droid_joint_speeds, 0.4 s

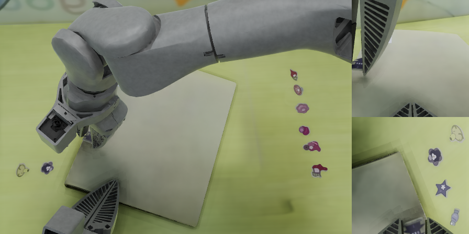R joints 20 -1 -107 -91 13 -38 56, 452 185 60, 16 17 -97, 63 74 23, 24. L joints 128 12 -5 -137 -3 12 -19, 362 147 28, 83 -37 -42, -41 -91 0, 0. Camera 34 55 817, 51 -3 -86, -6 -100 0

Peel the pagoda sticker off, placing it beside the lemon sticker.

[-0.15, 0.35, 0.03, 0.48, -0.09, 0.09, -0.13, 0.84, 0.00, 0.00, 0.00, 0.00, 0.00, 0.00, 0.00, 1.00]
